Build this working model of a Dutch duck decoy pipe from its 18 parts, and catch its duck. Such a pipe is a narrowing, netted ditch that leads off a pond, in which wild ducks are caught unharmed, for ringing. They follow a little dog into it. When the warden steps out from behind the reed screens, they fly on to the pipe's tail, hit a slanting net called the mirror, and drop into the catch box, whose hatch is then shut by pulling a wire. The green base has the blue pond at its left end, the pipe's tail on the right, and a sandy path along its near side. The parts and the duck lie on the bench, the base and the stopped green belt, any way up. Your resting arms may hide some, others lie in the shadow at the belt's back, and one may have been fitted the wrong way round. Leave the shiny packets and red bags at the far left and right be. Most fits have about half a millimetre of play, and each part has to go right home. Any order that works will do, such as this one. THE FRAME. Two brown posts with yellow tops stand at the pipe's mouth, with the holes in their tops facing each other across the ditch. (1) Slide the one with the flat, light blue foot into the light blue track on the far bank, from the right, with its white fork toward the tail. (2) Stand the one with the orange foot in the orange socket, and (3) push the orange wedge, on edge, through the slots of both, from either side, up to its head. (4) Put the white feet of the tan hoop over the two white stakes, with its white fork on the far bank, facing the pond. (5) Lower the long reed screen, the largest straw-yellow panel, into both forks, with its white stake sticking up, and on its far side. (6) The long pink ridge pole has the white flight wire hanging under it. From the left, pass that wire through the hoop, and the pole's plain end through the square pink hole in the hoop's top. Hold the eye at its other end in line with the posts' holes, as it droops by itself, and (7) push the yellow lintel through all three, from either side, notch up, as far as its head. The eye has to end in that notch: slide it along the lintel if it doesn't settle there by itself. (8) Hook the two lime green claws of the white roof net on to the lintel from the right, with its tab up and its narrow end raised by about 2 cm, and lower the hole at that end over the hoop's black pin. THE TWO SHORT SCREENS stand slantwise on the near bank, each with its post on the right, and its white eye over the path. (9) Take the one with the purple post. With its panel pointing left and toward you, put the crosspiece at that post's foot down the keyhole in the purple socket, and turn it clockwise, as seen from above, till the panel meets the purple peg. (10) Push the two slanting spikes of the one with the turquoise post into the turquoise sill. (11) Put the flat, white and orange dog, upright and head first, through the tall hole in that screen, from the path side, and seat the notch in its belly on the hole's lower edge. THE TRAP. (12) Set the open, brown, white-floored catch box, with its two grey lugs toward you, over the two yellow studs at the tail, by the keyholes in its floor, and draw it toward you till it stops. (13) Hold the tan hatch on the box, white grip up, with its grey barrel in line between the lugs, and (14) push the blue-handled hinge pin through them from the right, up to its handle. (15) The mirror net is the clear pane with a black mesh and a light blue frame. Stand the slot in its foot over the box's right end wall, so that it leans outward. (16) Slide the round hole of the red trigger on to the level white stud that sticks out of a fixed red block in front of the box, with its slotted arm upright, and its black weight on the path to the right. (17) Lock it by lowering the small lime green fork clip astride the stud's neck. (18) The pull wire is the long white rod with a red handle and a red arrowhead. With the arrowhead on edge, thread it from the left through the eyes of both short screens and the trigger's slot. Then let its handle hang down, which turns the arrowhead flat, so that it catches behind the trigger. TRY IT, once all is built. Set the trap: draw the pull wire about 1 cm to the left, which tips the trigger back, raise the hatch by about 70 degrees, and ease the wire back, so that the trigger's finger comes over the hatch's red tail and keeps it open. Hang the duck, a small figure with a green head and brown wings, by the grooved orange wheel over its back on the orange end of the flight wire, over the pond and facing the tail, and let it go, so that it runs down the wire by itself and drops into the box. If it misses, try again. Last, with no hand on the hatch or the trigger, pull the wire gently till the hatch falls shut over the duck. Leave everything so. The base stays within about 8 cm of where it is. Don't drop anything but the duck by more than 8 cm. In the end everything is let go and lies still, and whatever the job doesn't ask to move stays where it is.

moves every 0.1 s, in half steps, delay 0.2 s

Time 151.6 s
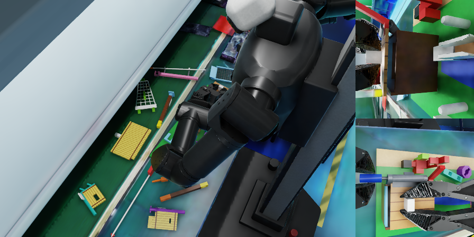C556 R555801493474588461417501556014e647702507 L539797489547551572417499555020e493738362

R491494485
R491494485
R491494485
R491494485
R491494485
R491494485
R491494485
R491494485
R495494490500500502490 L498502498502500498490
R497496494504500498490
R498496498504500496490 L498504498502500496490
R500498502504498496490 L500502500504500496490
R503498506506498497490
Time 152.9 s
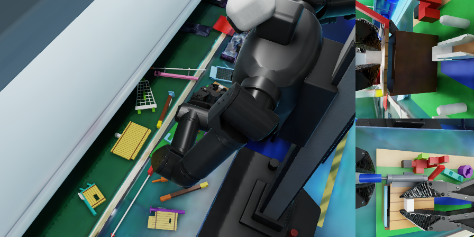C556 R555801492475589463417500556014e647702507 L539797489548550572417500556020e493738361

R505500508507500495490 L498502498504500498490
R503500508504500496490
R501500506
R502500504
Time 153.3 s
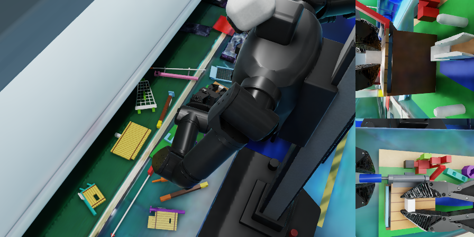C556 R555800493478591466417501556014e646702509 L539797489549547574417499555020e494739361

R502500504
R502500504
R502500504
hold
hold
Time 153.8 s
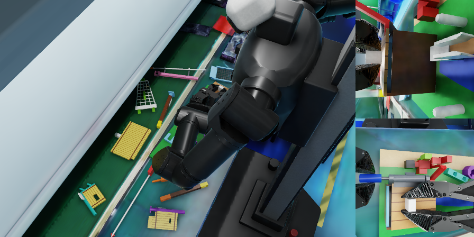C556 R555800493478591466417501556014e646702509 L539797489549547574417499556020e494739360

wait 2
R496500498
R495500492
R495500492
R493500491
R493500491
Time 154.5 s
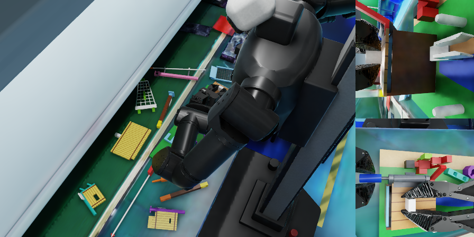C556 R555800493479592466417501556014e646702509 L539797489549546574417499556020e494739360

R493500491
R493500491
R493500489
R493500489
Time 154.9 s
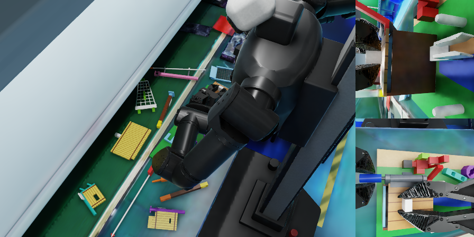C556 R554800492479592466417501556014e645702510 L539797489549546574417499556020e494739360

R493500491
R495500493
R496500496
R496500496
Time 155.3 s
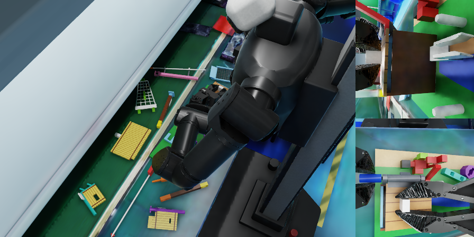C556 R554800491479592467417501556014e644703510 L539797489549546574417499556020e494739360

R496500496
R496498496
R496498496
R496500496
R496500496
R496500496
R496500498
R498500498
hold
R498500498500500500514 L500500500500500500514
R500500500500500500510 L500500500500500500509
R500500500500500500508 L500498502500500500506
hold
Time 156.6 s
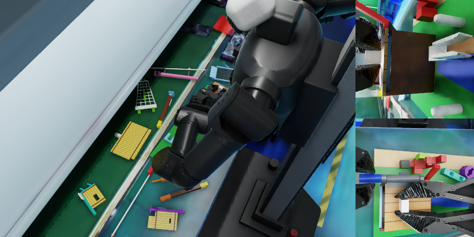C556 R554800491479592466417501556017e644703510 L539798489549547574417499556024e494739360

hold
hold
R503484506 L493490489
R505472510 L486484481
R507470511 L486480479
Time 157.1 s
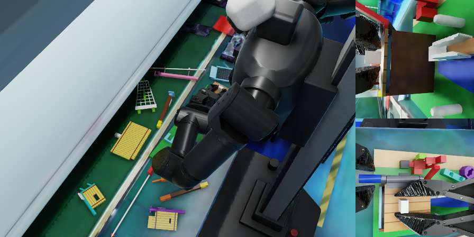C556 R554800491479592467417501556022e645703510 L538798489549547574417500556027e493738360

R504484504 L495482492
R504488502 L500478496
R504486502 L500476496
R504484504 L499478494
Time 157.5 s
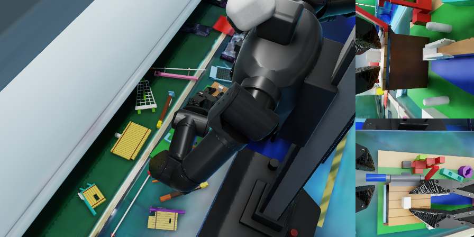C556 R555796493479592467417501556022e646701509 L535797484548548573416500555027e492737356

R504486502 L498480496
R504488502 L500478498
R504490502 L500478498
R504490502 L500478498
